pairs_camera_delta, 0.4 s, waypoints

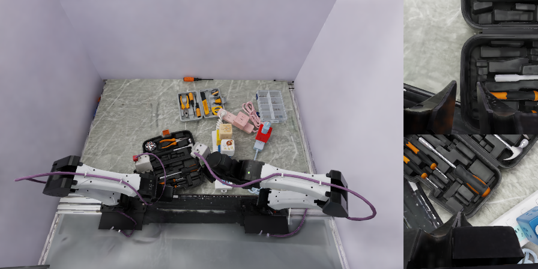R -2 143 856, -67 -5 74, 51 -75 41, 0. L -229 195 931, -21 -27 94, 96 -25 15, 26. Camera 976, 0 -50 -87

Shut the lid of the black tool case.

R: position x=-5 y=-4 z=-2 rotation rx=+0.3 ry=-0.6 rz=+2.3 | L: position x=+0 y=+0 z=+0 rotation rx=+0.0 ry=+0.1 rz=+0.0 grip=-1
